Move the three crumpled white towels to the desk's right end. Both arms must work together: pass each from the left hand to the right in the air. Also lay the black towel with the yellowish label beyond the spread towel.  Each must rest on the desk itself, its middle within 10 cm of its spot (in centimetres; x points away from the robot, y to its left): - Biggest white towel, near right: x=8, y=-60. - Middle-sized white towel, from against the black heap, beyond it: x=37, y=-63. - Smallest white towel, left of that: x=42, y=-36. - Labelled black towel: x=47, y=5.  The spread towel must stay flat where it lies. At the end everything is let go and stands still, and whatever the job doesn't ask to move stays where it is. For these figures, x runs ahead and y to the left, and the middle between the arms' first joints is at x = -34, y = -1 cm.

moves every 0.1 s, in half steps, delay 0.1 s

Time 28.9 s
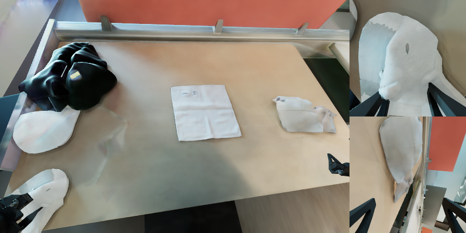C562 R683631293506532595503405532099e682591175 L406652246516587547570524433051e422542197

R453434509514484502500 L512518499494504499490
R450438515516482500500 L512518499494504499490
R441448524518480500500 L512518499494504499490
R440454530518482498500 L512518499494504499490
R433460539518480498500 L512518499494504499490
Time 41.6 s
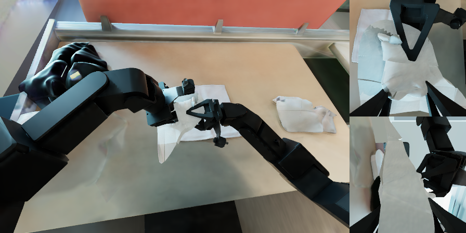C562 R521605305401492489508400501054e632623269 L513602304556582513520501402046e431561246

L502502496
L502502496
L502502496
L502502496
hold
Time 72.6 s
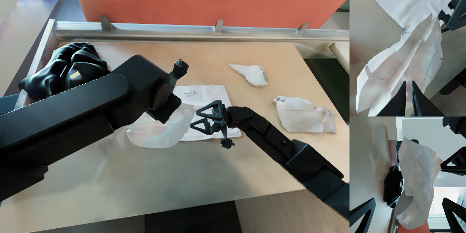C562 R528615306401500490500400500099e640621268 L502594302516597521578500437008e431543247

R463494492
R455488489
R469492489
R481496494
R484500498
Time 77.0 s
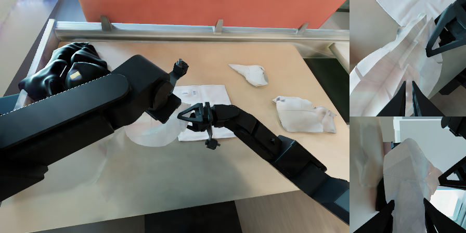C562 R515610304401500490500400499039e630622272 L502594302516597521578500438009e431543247

hold
hold
hold
hold
hold
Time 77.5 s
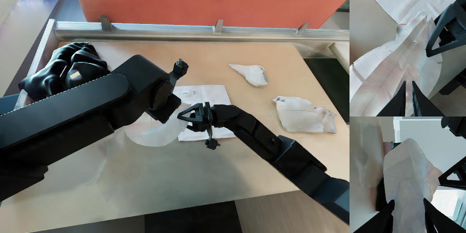C562 R515610304401500490500400499039e630622272 L502594302516597521578500438009e431543247

hold
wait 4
L502500500500502500530
R502500500 L502500500500502500530
L496484498502498500524
L493468493502494500505e499466488
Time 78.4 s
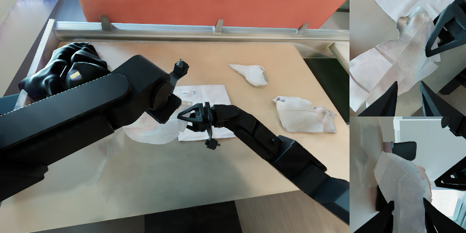C562 R515610304401500490500400499039e631622272 L503594302516596521578501437037e431541246

R518500504500502500490 L487448491504494500500e496454477
R533500510498506498490 L473442493506492505500
R556502518496510498490 L453468505506484503500
R574494526498514500490 L442488520508480503500
R575490530498516500490 L435506527506478503540
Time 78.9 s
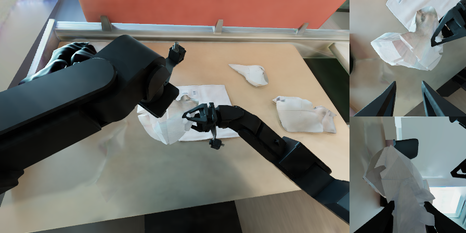C562 R523612307400502496498400502038e636622269 L497583302513595527583505444037e430535241

R573488528498516500490 L438512533506480503540e493490475
R571486532498522500490 L438522531504480502540e494490479
R571486534496526500490 L436520529504482502530
R569486532494524499490 L436520529504482502518
R569484532496522500490 L434524529504480502506
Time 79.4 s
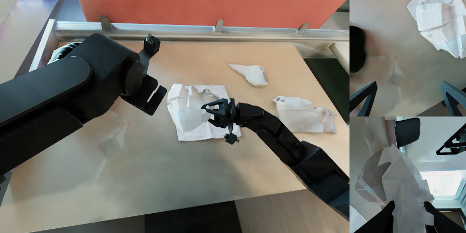C562 R539611316401505515496400507038e648621263 L485585310507593536589510455099e428535237

R571482536498524500490 L436528529502482502500
R570484538496524500490 L435534525500482502500
R569486534496524498490 L435536525500480502500
R569484536498524498490 L435536523502480502500
R569484534498524500490 L435536523502480502500
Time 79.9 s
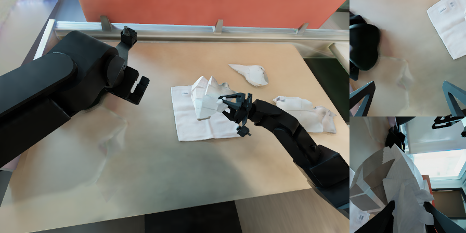C562 R555610325407508536496401512038e656619258 L473588318501590543593514467099e427536235

R569486536496524500490 L435538521500480502500
R569486534496524498490e536482486 L433538523500480502500
R571484536496524498490e536482488 L433538523502480502500
R569484534496522498490 L433540523502478502500
R569484536498524498490 L434542519500478502500
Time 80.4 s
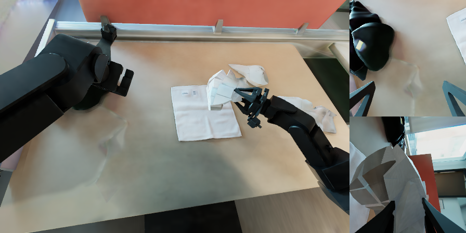C562 R571609335418513555497402518037e662617254 L461592326494588548597516481099e427538236

R567486533496524498490 L435542521502480504500
R569486534496524498490 L439540522502482504500
R569484536498524498490 L443544520500484502500
R569488536496524500490 L443544522500486502500
R571492536496526500490 L445546524498488502500
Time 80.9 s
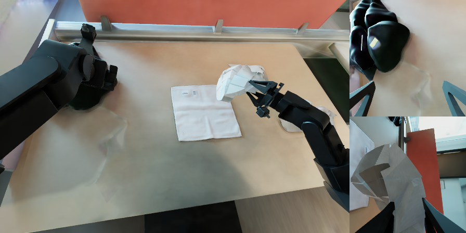C562 R586607344432517571499403522037e665616252 L448597332487585551598518496099e427540237

R573494536496526498490 L451546525498488502500
R573496536494524497490 L451548525500486502500
R574498538494526497490 L453552523500488504500
R574494542496526498490 L451554521498488504500
R572492542496526498490 L453554521500486502500e507532525
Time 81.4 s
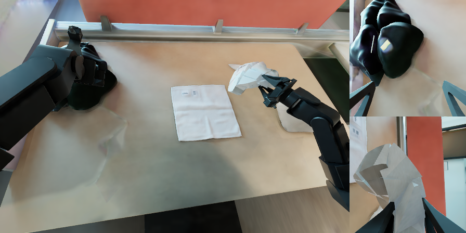C562 R601609352450523584501404527037e666616251 L437604339480582553598520506099e428544241

R574492542496526498490 L453554521500486502500e507536525
R574484544498524500490 L455552521500486502500
R573480546498526500490 L455546525502486502500
R573478546500526500490 L457546525502486502500
R569480546500524500490e506482521 L471538511498490502500
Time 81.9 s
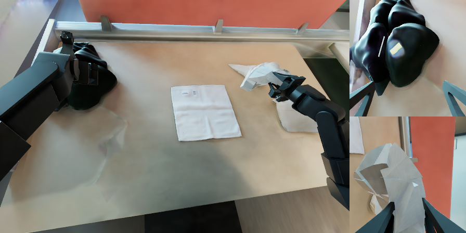C562 R618612361470529591505405532037e666615252 L426612345473580554596521517099e430548245

R569486546498526498490e505482525 L488526501
R569486546498526498490 L498516498
R570486544498524498490 L500516498
R574486544498524498490 L500516498
R573486546500526498490 L502514498
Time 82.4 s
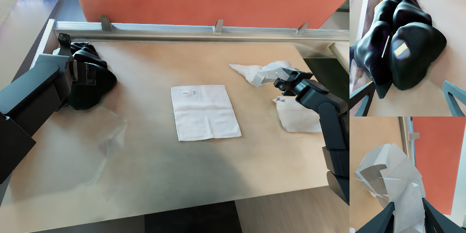C562 R634614369491534593509407535037e666613256 L424614345471580553596522519099e431550247

R571488546500528498490 L502510500
R567492546498526500490 L502504500
R559494547498524502490
R563492545500526500490
R565492545500526500490
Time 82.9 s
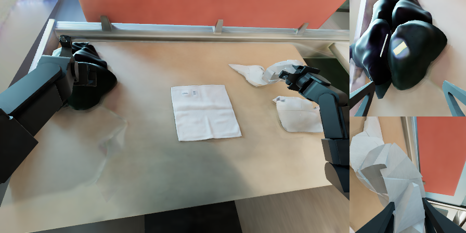C562 R651617378514538591514408536037e664611262 L424615345472580552596522519099e431550248

R564494543498524502490
R563494545498526502490
R563492545500526500490
R561496545498526500490
R562500543496526500490
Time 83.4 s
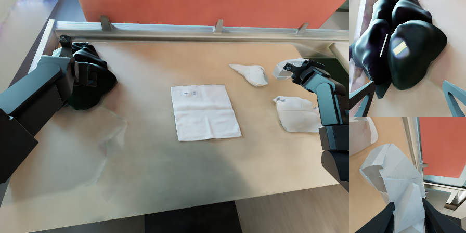C562 R668620386535540585519409536037e660606270 L424616345472580552596522519099e431550248

R560502543496524502490
R558504541496526500490
R552518536494528499490
R543534533494528499490
R522554521494516501490
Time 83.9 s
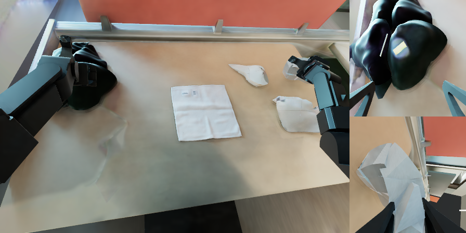C562 R684623394555541573526409532037e656598281 L424616345472580552596522519099e431550248

R507570509494504503490
R500568496
R493552493
R484532500
R485516504
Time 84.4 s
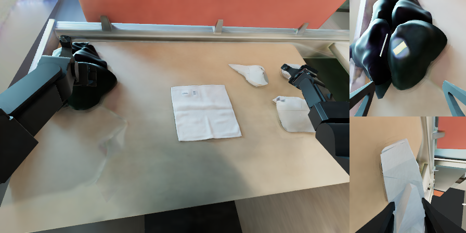C562 R685638394557543570528410533037e651595286 L424616345472580552596522519099e431550248

R488518501
R490514503
R488514503
R488516501
R489506505
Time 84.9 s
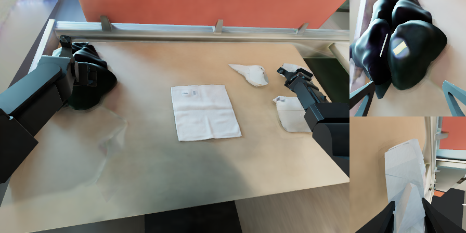C562 R684643393557543570528410533037e649596286 L424616345472580552596522519099e431550248

R492508503
R490508503
R487508505
R489500507
R491496507
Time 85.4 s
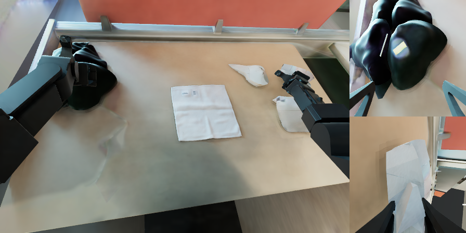C562 R683648391557544569528410534037e648596287 L424616345472580552596522519099e431550248

R493486511
R495486511
R493484511
R493482513
R493480513
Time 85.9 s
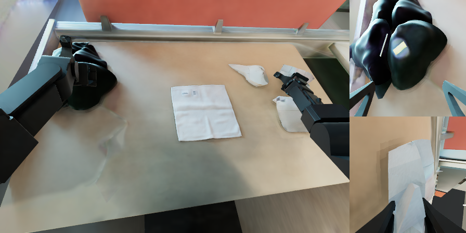C562 R683648391557544569528410535037e648596287 L424616345472580552596522519099e431550248

R495484510
R497492506
R500496502
hold
hold
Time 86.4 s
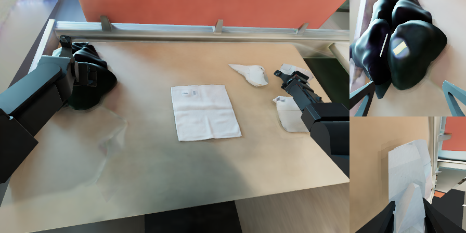C562 R683647392556544570527410534037e648596287 L424616345472580552596522519099e431550248

hold
hold
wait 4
R500502500500500500540 L493508513500500498489
R502502498500500500540 L485516527500500498489
R502502498500502500540 L471524543502498500475
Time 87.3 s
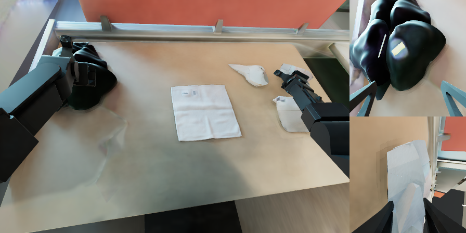C562 R682646393556544570527410534062e648596287 L424617347473581553596521517088e433551250

R502502498500502500538 L464530550502496500482
R500502500500500500523 L457538546500494502473
R498500502500500500511 L455544541500492502483
R483498494493500505500 L463552526498492502491
R467496486487498511500 L472556513498494502500
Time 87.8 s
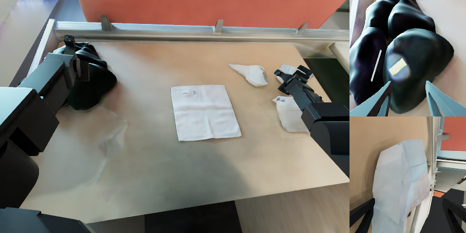C562 R682648391557548567529412538099e648597286 L418627358473580553596520518049e440557261

R451480485488492515500 L483556504
R453486473482494518500 L486558498
R461474470484496514500 L492534499500498500460e511528507
R465464470486496515500 L494514499500498500460e502516500
R475450471497494506500 L497516492498498500461
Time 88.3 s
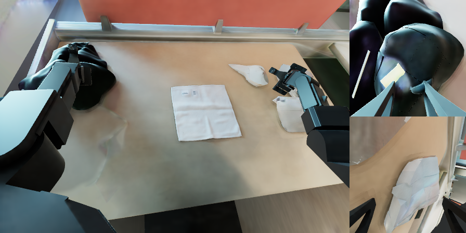C562 R665643387544567560538426555099e649603281 L417635360473580554596520520033e444563266

R489442473508492497500 L497516492496500502468
R492442467511492495500 L499516492496500502468
R498442464509494495500 L499516492496500500468
R494438465515490494500 L501516492
R490440463517488492500 L499514492
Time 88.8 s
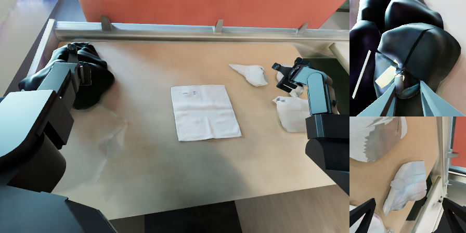C562 R658627382540561568531421553099e651609275 L416635360473580554596519520033e444563266

R500472468509494495500 L499514492
R499480470509492495500 L499512492
R496476467511490495500 L501512494
R494480461511490493500 L501512494
R501492474504496496500 L501512494
